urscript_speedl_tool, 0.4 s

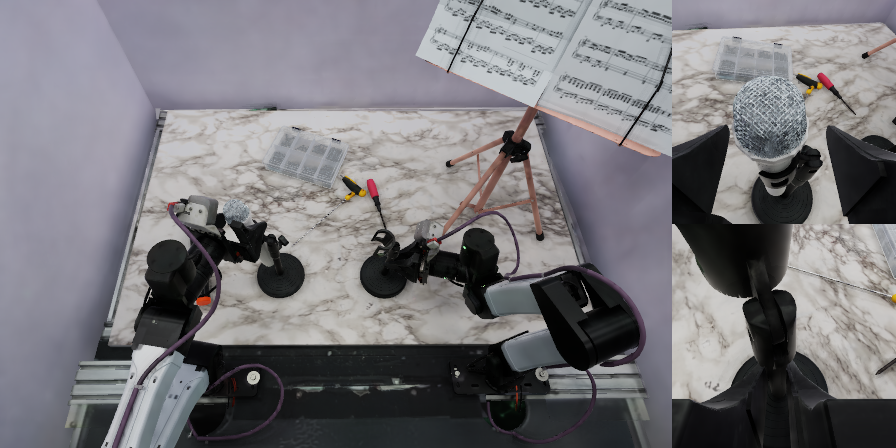R 124 868 403, -94 15 30, 30 -1 95, 16. L -176 717 417, 38 8 92, 91 -20 -36, 80. Camera 963, 0 87 50, 100 0 0

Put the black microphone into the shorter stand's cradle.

speedl(in_tool([0.000, 0.000, 0.000, 0.00, 0.00, 0.00]), a=5) # right
rq_move(255) # right
speedl(in_tool([0.103, -0.027, -0.055, 0.19, -0.09, -0.12]), a=5) # left
rq_move(26) # left
